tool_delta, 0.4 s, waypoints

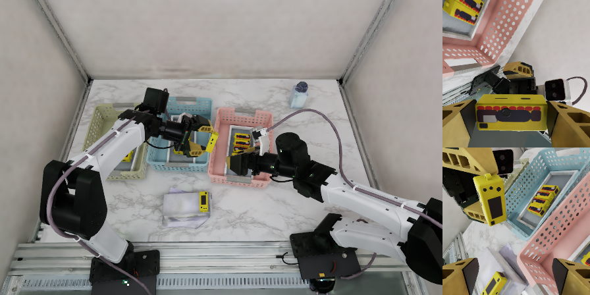R 49 675 367, -84 38 39, 54 59 60, 70. L -30 654 412, 91 41 0, 36 -79 49, 60. Camera 856, 1 86 51, 100 -1 0

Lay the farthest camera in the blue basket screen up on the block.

R562464504539532474501 L472540492481490510489
